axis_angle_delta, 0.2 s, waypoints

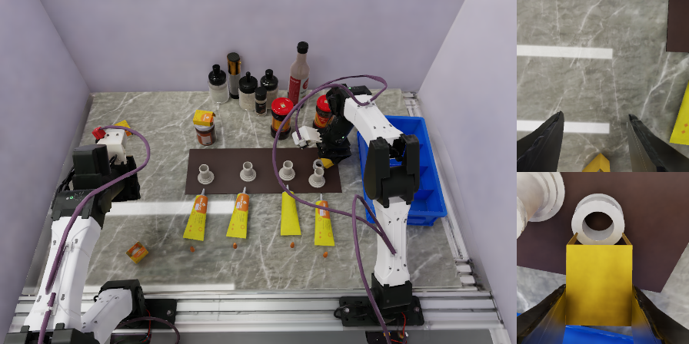R 440 -225 51, -6 27 -96, 97 24 1, 42. L 265 318 189, 73 3 -69, 4 -100 1, 48. Camera -181 1 957, 53 -1 -85, -1 -100 0

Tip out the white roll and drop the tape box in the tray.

right position: -0.1 0.3 -0.1; rotation: -0.09 0.59 0.80 0.3; gripper: 0.0
left position: 0.0 0.0 0.0; rotation: -0.24 0.97 -0.11 0.1; gripper: 4.8
